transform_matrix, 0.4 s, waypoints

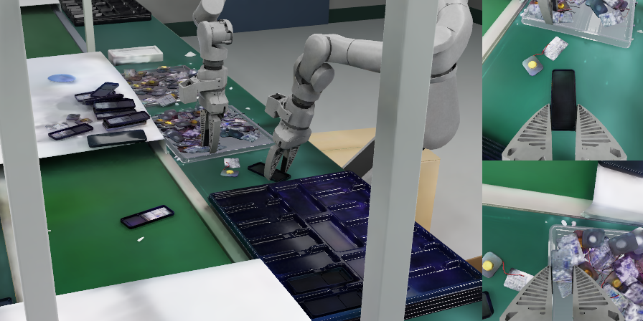R 514 -142 31, 4 -5 -100, 12 -99 6, 39. L 398 78 22, 12 -35 -93, -94 -35 1, 49. Camera 1126 1698 837, -33 -85 -40, -93 36 0
right matrix: 0.992 0.116 0.041 0.514 0.118 -0.992 -0.054 -0.142 0.034 0.058 -0.998 0.031; gripper: 0.039
left matrix: 0.326 -0.938 0.117 0.398 -0.872 -0.346 -0.346 0.078 0.365 0.011 -0.931 0.022; gripper: 0.049

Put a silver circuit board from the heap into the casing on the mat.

right matrix: 0.992 0.116 0.041 0.514 0.118 -0.992 -0.053 -0.142 0.035 0.058 -0.998 0.031; gripper: 0.031
left matrix: 0.323 -0.938 0.122 0.400 -0.872 -0.346 -0.347 0.078 0.368 0.006 -0.930 0.022; gripper: 0.063
